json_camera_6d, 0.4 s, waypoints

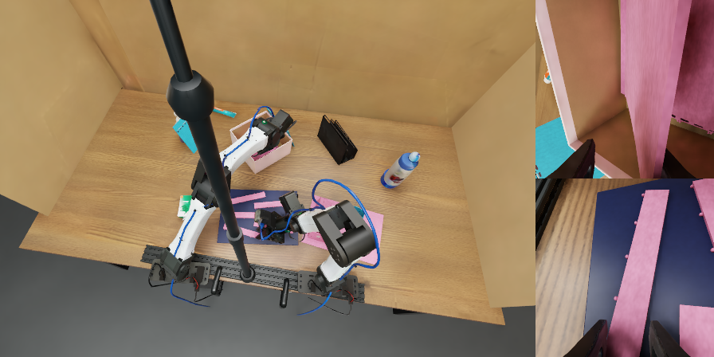R -30 203 1002, -78 37 50, 5 -76 65, 29. L -55 -158 1081, -35 -14 93, 36 89 27, 35. Camera 1003, 1 -46 -89
{"right": {"position": [-0.030, 0.203, 1.002], "rotation": [-0.622, -0.528, -0.578, 0.048, -0.762, 0.645], "gripper": 0.029}, "left": {"position": [-0.055, -0.158, 1.081], "rotation": [0.863, -0.433, 0.259, 0.365, 0.891, 0.272], "gripper": 0.035}}

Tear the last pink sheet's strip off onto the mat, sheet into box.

{"right": {"position": [-0.028, 0.161, 0.974], "rotation": [-0.556, -0.487, -0.674, 0.101, -0.844, 0.527], "gripper": 0.030}, "left": {"position": [-0.042, -0.160, 1.026], "rotation": [0.863, -0.437, 0.255, 0.326, 0.865, 0.381], "gripper": 0.036}}
